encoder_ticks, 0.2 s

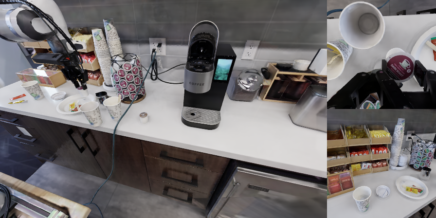R joints -14 -2 14 -134 -2 133 2, 497 -4 185, -2 -2 -100, 2 100 -2, 44. Camera 57 -590 495, 75 26 -61, 31 -95 -3
1887,2031,2208,521,2027,3556,2065,44

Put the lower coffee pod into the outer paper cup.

1868,1980,2181,468,2062,3569,1984,42
